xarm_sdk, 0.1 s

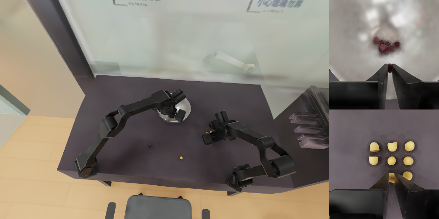R 242 -296 21, 24 9 -97, 36 -93 0, 7. L 337 -20 103, 32 -13 -94, -37 -93 0, 6. Camera -193 -19 936, 56 3 -83, 8 -100 1
right.set_servo_cartesian([242.1, -295.6, 21.0, 179.7, -15.1, 21.0])
right.set_gripper_position(70)
left.set_servo_cartesian([336.5, -20.2, 102.9, -180.0, -20.0, -21.6])
left.set_gripper_position(60)

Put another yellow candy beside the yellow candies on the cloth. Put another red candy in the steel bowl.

right.set_servo_cartesian([243.2, -294.6, 15.0, 179.8, -14.8, 20.0])
right.set_gripper_position(73)
left.set_servo_cartesian([358.8, -30.0, 62.1, -180.1, -20.1, -19.4])
left.set_gripper_position(72)
